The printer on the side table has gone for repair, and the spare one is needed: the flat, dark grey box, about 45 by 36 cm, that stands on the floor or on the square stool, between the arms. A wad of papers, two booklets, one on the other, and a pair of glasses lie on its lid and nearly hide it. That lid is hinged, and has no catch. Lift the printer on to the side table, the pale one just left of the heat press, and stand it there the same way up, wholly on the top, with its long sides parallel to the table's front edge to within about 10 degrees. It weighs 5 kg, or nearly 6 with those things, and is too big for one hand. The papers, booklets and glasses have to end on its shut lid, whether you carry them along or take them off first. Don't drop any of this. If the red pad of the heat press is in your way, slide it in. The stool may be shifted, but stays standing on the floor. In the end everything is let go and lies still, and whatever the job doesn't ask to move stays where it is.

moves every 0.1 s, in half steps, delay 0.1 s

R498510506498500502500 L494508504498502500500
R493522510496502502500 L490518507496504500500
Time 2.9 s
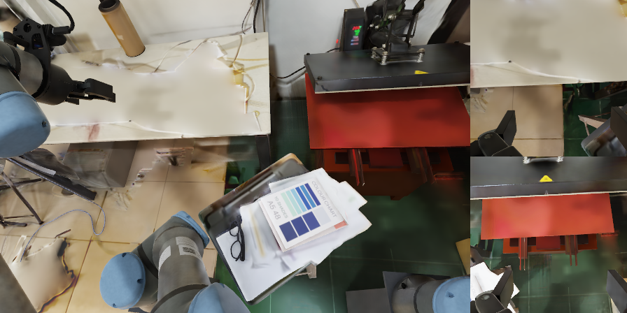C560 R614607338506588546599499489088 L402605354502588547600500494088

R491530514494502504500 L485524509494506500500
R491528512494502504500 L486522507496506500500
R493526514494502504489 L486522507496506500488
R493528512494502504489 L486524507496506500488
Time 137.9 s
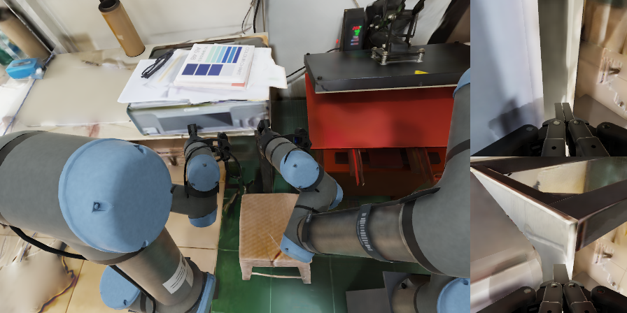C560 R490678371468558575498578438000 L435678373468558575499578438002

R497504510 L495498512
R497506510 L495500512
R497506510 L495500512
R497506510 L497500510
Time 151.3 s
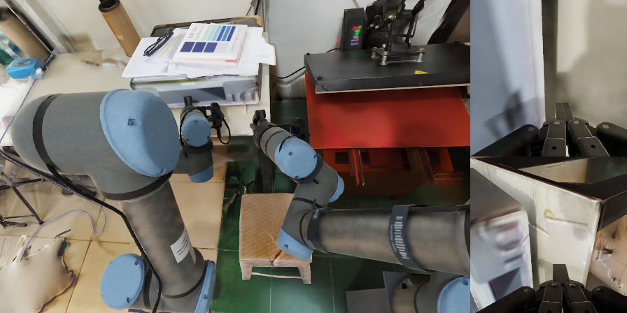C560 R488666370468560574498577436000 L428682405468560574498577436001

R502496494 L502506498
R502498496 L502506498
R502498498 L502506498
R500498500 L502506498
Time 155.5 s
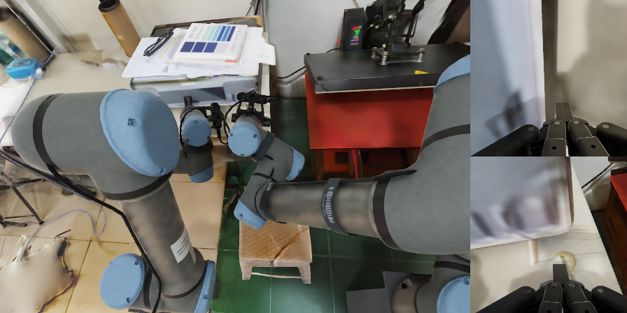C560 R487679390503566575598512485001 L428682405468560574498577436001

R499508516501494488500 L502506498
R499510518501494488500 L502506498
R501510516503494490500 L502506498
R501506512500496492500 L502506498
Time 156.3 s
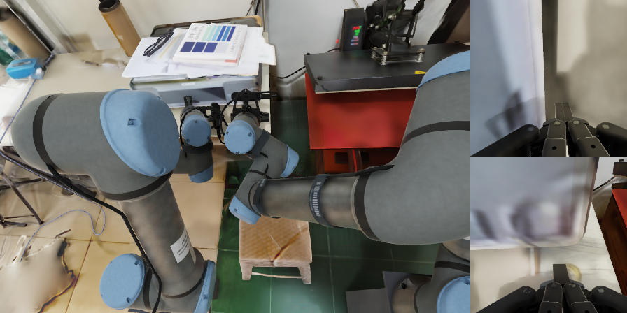C560 R487680395506564576600502490001 L428682405468560574498577436001

R502506508 L502506498
R504506508 L502506498
R504504508 L502506498
R501502510 L502506498
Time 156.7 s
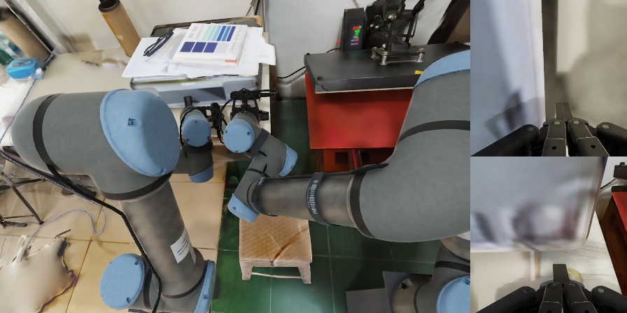C560 R487680396507564576600500491001 L428682405468560574498577436001

R502504508 L502506498
R502504506 L502506498
R504504504 L502506498
R502504506 L502506498
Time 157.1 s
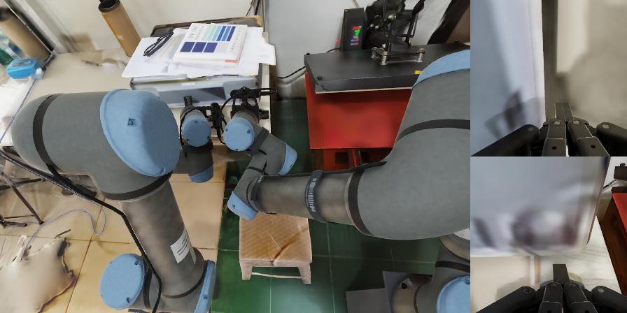C560 R487680397507564576600500491001 L428682405468560574498577436001

R502504506 L502506498
R502504508 L502506498
R502504504 L502506498
R502504506 L502506498
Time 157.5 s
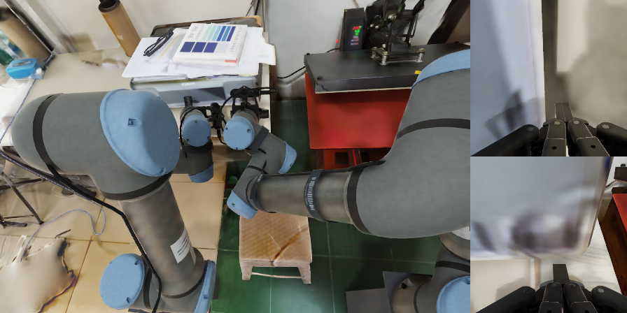C560 R487680398507564576600500491001 L428682405468560574498577436001

R502504504 L502506498
R502504506 L502506498
R504504504 L502506498
R504504506 L502506498
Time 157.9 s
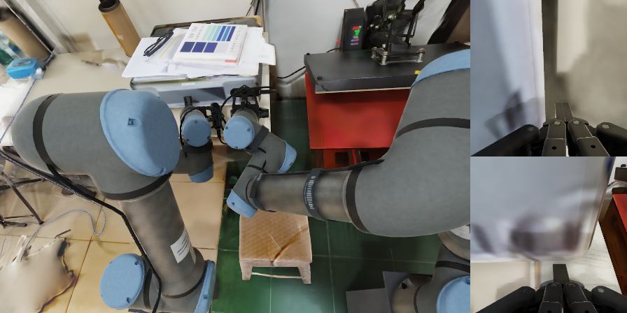C560 R487680399507564576600500491001 L428682405468560574498577436001

R502502506 L502506498
R502504504 L502506498
R502504502 L502506498
R504506502 L502506498
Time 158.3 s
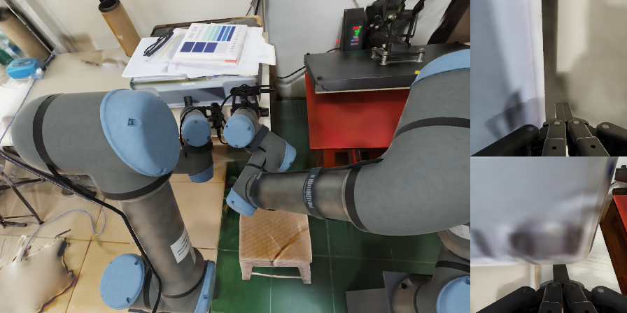C560 R487680399507564576600500491001 L428682405468560574498577436001

R504504502 L502506498
R502504500 L502506498
L502506498
L502506498
L502506498
L502506498
L502506498
L502506498
L502506498
L502506498
L502506498
R500500500 L502506498
R500498500 L502506498
R500496502 L502506498
R500494502 L502506498
R500492502 L502506498
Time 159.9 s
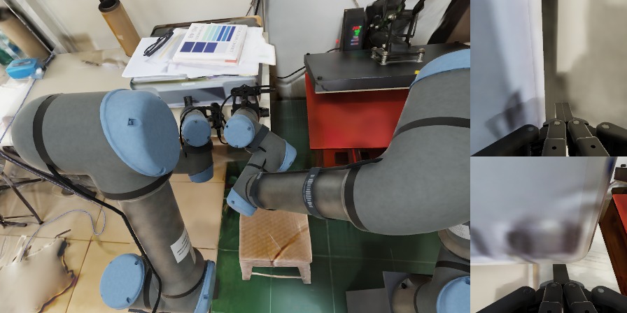C560 R487681399507564576600499491001 L428682405468560574498577436001

R500492502 L502506498
R498490502 L502506498
R498490504 L502506498
R498490504 L502506498
R498490504 L502506498
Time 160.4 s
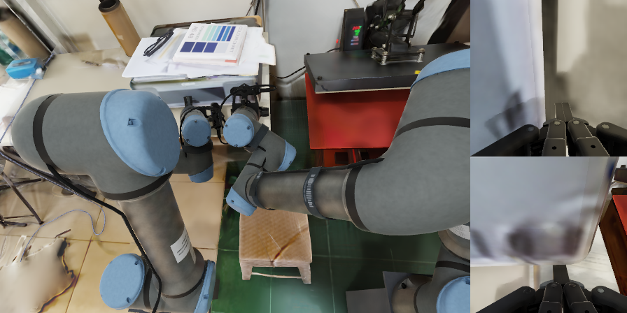C560 R487680399507564576600499491001 L428682405468560574498577436001

R500488502 L502506498
R500488504 L502506498
R500486504 L502506498
R500486504 L502506498
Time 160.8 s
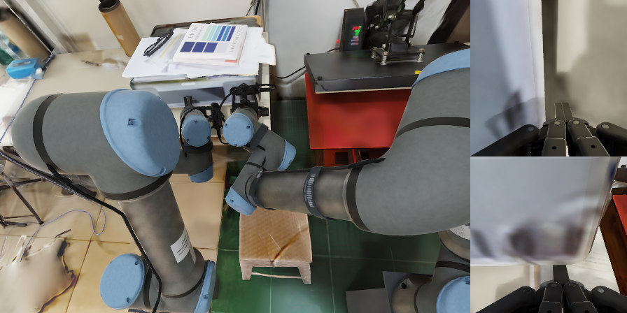C560 R487680399507565576600499491001 L428682405468560574498577436001

R498484506 L502506498
R498484506 L502506498
R498482506 L502506498
R498480506 L502506498
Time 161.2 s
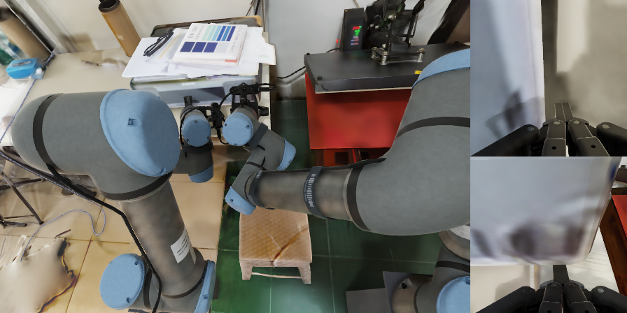C560 R487680399508565576600498491000 L428682405468560574498577436001

R498480506 L502506498
R498478508 L502506498
R498478508 L502506498
R496476508 L500506498
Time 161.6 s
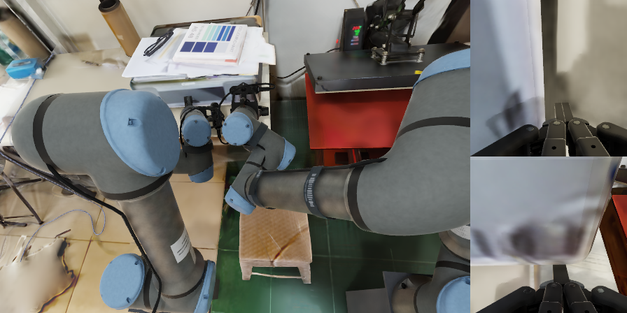C560 R487680399508565575600498491000 L428682405468560574498577437002

R496476508 L500506498
R496474508 L500506498
R496474508 L500506498
R496476508 L500506498
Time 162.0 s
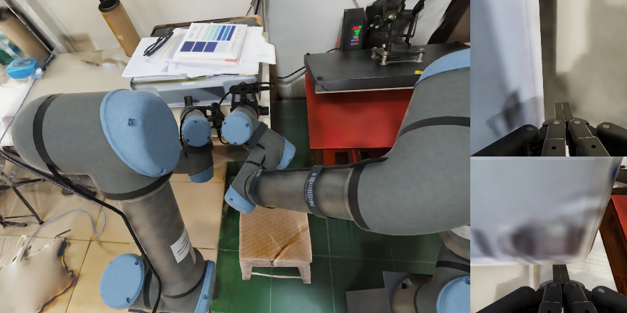C560 R487679400508565575600498491001 L428682405468560574498577437002

R496478506 L500506498
R496478506 L500506498
R496478506 L500506498
R496478506 L500506498
R496478508 L500506498
R496478506 L500506498
R496478506 L500508498
R496478506 L500508498
R496480506 L500506498
R496480506 L500506496
R496480506 L500508496
R496480506 L500506498
R496480506 L500502498
R496480506 L500500494
R496480506 L499496490
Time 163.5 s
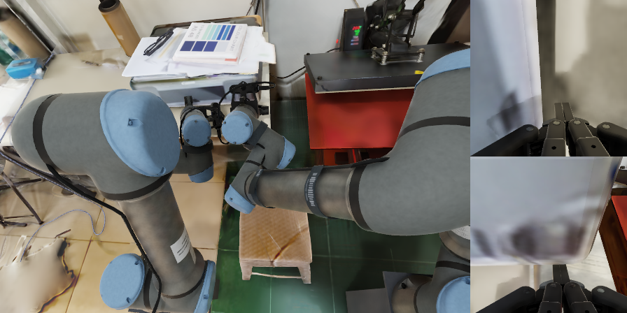C560 R487679400508565575600498491001 L428682405468560574497577436002

R496480506 L497490484
R496480506 L495486482
R496480506 L491484477
R496480506 L489482475
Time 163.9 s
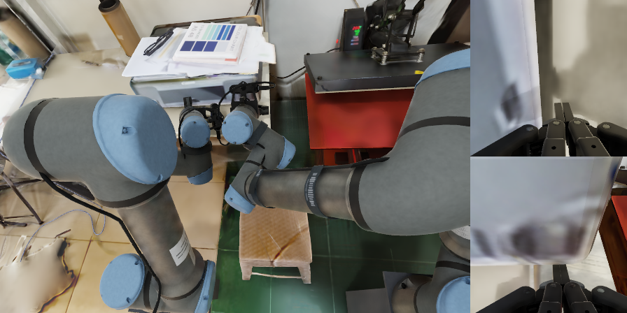C560 R487679400508565575600498491001 L428680402469560573497577436002

R496480506 L489482475
R496480506 L489482477
R496480506 L487484477
R496480506 L485482475
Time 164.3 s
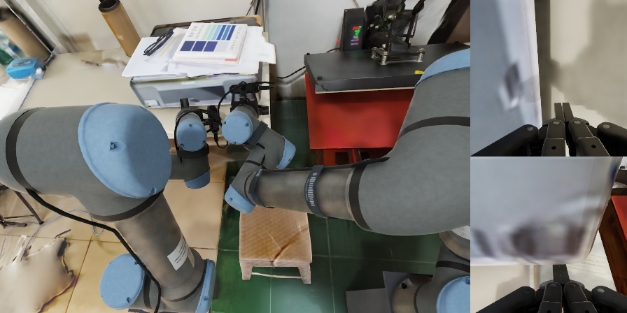C560 R487679400508565575600498491001 L427677398469560573497577436002

R496480506 L485482475
R496482506 L485482475500500500514
R496482506 L483482477500500500513
R496482506 L483482477500500500513
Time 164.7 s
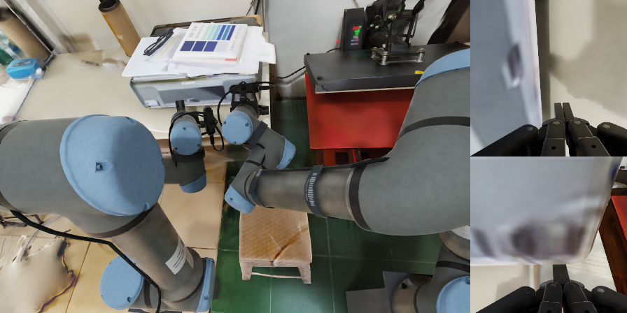C560 R487679400508565575600498491001 L424674394469560574497577436008

R496484506 L481482477
R496484506 L483484477
R496484506 L483484477498498500520
R496486506 L483482479498498500520
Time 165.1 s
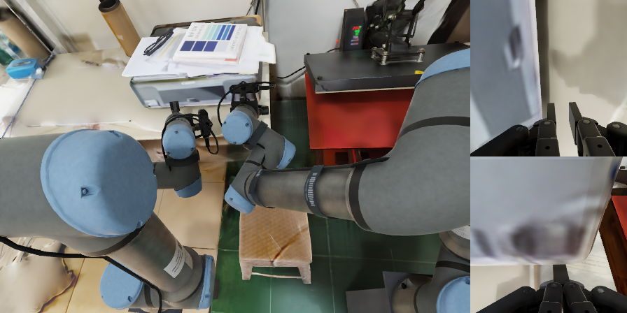C560 R487679400508565575600498491000 L422671390469560574497577436015

R496486506 L481480479500500500520
R496486506 L479482479500500500507
R496486506 L479482477
R496486506 L487488483
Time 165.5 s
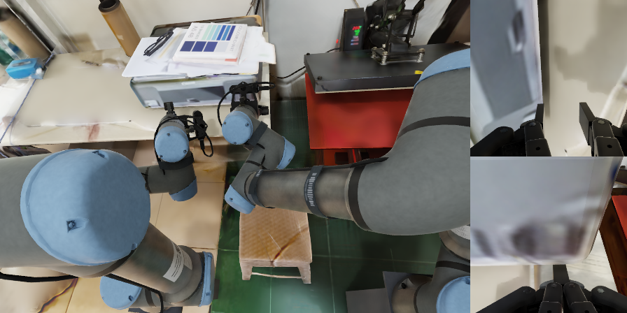C560 R487679400508565575600498491000 L419668386469560573498577436035

R496486504 L487488485500500502520
R496484504 L487490485500500502520
R496486504 L481486481500500500520
R498486506 L483486483500500500508
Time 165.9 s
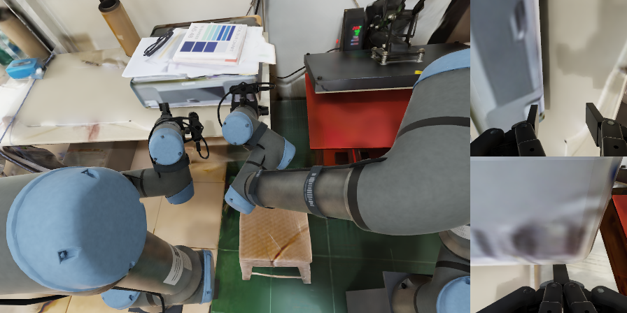C560 R487679400508565575600498491000 L416665383468560573497577436052

R498486506 L485488485
R498486506 L487490487
R496486506 L488494491
R498486506 L490492491500498500520
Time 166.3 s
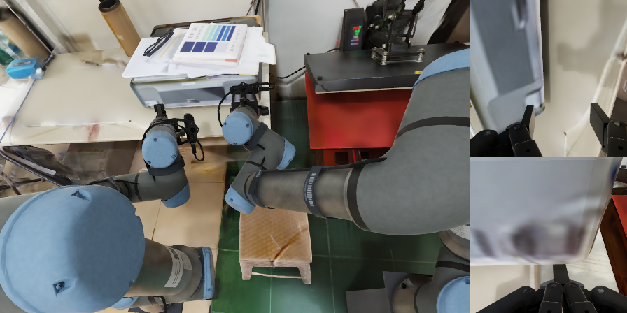C560 R487680400508565575600498491000 L414663381469560574497577436055

R498486504 L490494491498498500520
R498484504 L489492489498500500519
R498484504 L488494491500500500507
R496484506 L490494491
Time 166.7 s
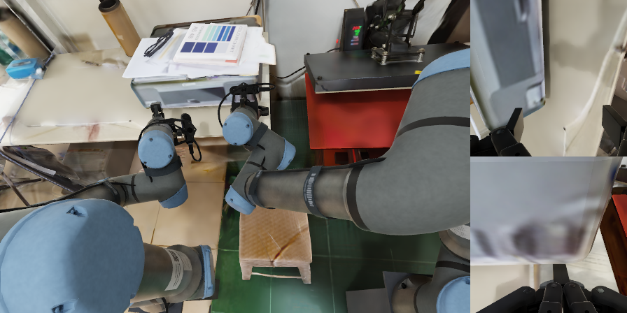C560 R487680400508565575600498491000 L413662379468560573497577436075

R496484506 L492494494
R496484506 L490494493
R496484506 L492496494
R496484506 L492498494
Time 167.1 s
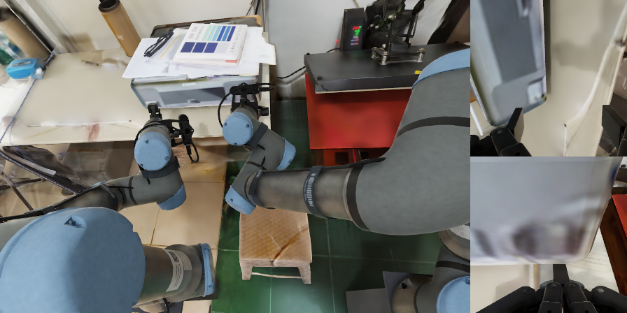C560 R487680400508565575600498491000 L411660378468560574497577436075

R496486506 L494498496
R496486506 L494498496
R496484506 L496498496498500500513
R496484506 L494498496498500500513
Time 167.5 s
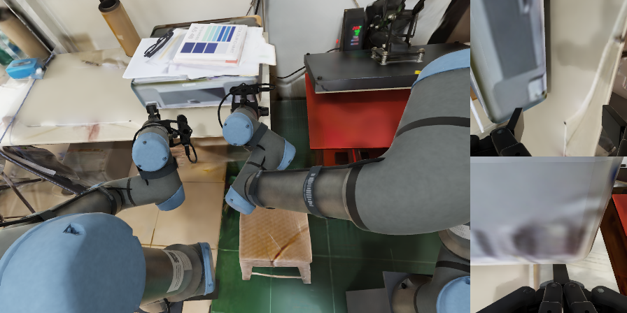C560 R487680400508565575600498491000 L411660377469560574497577436075

R496484506 L494498496498500500513
R496484506 L494496498
R496484506 L494498496
R496484506 L494498496
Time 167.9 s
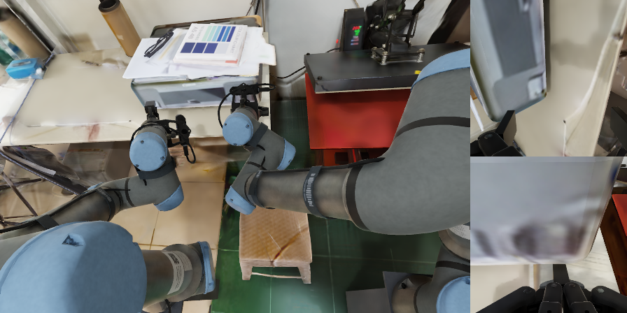C560 R487680400508565575600498491000 L410659377469560573497577436088

R496484506 L494498496
R496484506 L494498496
R496484506 L494498496
R496484506 L494498496
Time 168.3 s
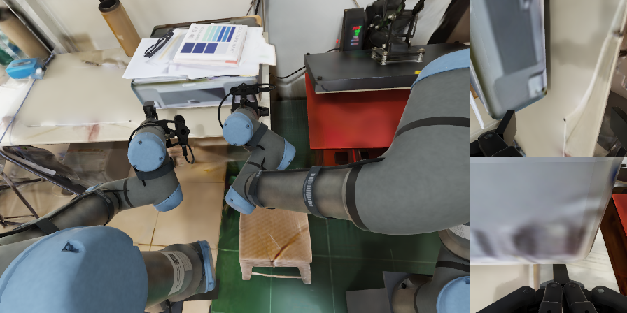C560 R487680400508565575600498491000 L410659376469560573497577436088

R496484506 L496500498
R496484506
R496484506
R496484506
R496484506
R496482506
R496482506
R496482506
R496482506
R496482506
R496482506
R496482506
R496482506
R496482506504500502540
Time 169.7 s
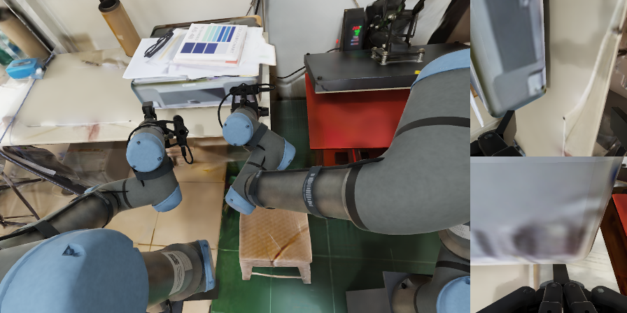C560 R487680400508565575600498491000 L409659376469561573497576436088

R496482506504500502540
R496482506504500504540
R500500500500500500540
R500500500500500500540
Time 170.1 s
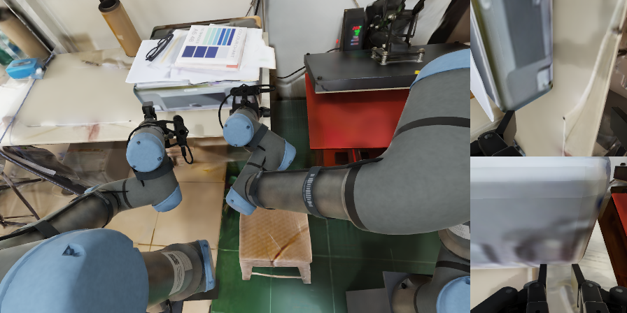C560 R487680400508565576600499491031 L409659376469561573497576436088

R504512496498500498540
R498500500500500500539
R500500500500500500527
R500500500500500500516
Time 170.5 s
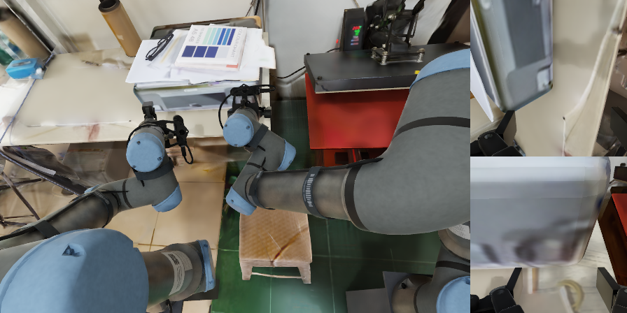C560 R487681399508565575600498491078 L409659376469561573497576436088

hold
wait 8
R500494494
R499490486
R499484478
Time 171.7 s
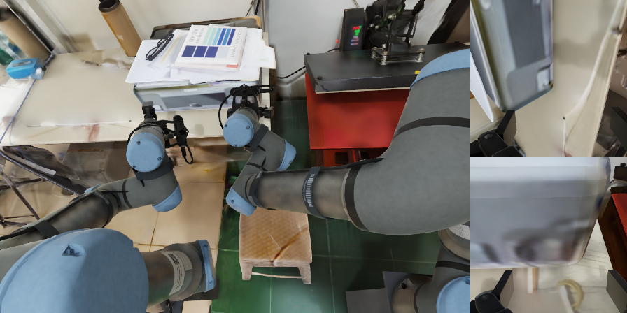C560 R487681399508565575600498491088 L409659376469561573497576436088

R500480474
R502478472
R501482476
R501484476
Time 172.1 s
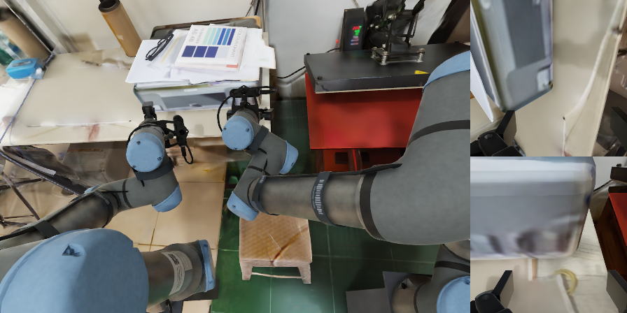C560 R487678395508565575600498491088 L409659376469561573497576436088

R503482476
R504480472
R506480472
R504480470
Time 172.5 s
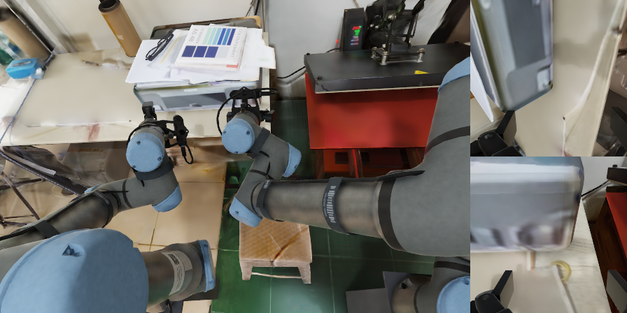C560 R488675390508565575600498491088 L409659376469561573497576436088

R503484476
R503484478
R505484478
R508480472
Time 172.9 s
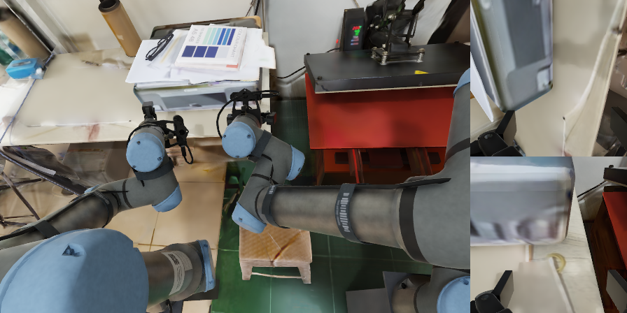C560 R489672386508565575600498491088 L409659376469561573497576436088

R508480470
R508482470
R506482472
R506482474
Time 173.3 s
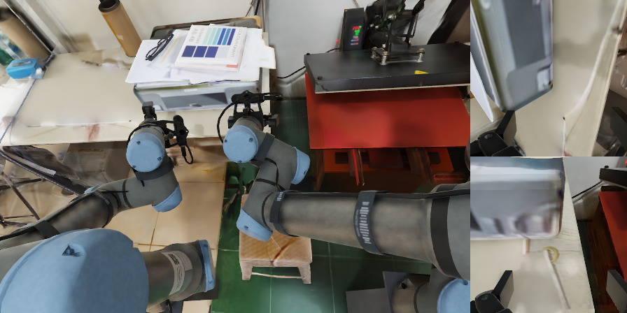C560 R490669381508565575600498491088 L409659376469561573497576436088

R508482474
R508482472
R508482472
R508480472
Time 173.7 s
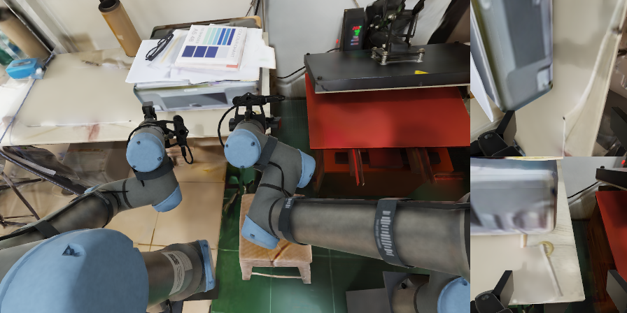C560 R492666376508565575600498491088 L409659376469561573497576436088

R505486480
R507486480
R507486478
R510484475
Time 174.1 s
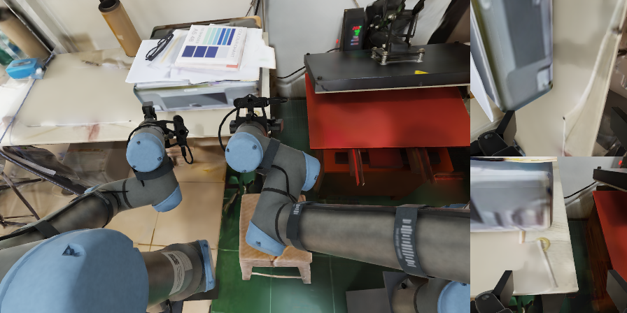C560 R493663373508565575600498491088 L409659376469561573497576435088

R505490484
R502496494
hold
hold
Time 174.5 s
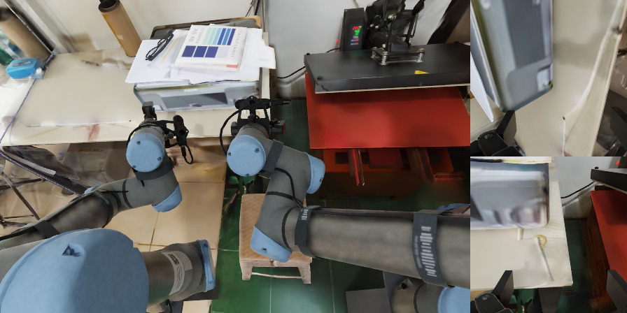C560 R494661370508565575600498491088 L409659376469561573497576435088

hold
hold
hold
hold
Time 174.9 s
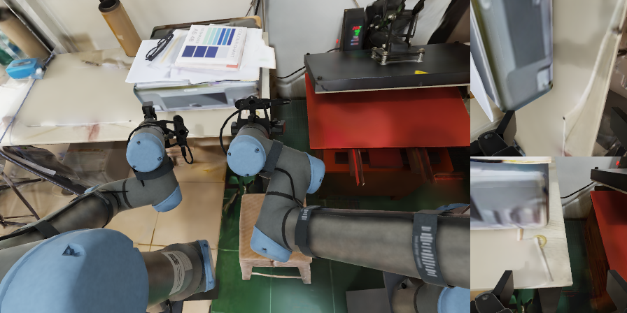C560 R494661370508565575600498491088 L409659376469561573497576435088

hold
hold
hold
hold
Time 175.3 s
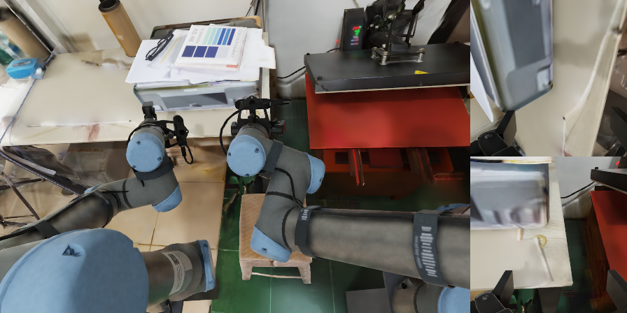C560 R494661370508565575600498491088 L409659376469561573497576435088

hold
hold
hold
hold
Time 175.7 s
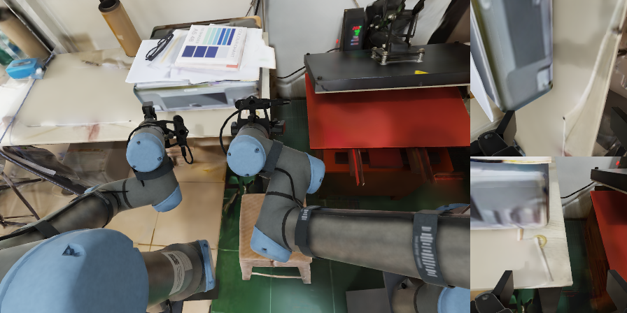C560 R494661370508565575600498491088 L409659376469561573497576435088

done
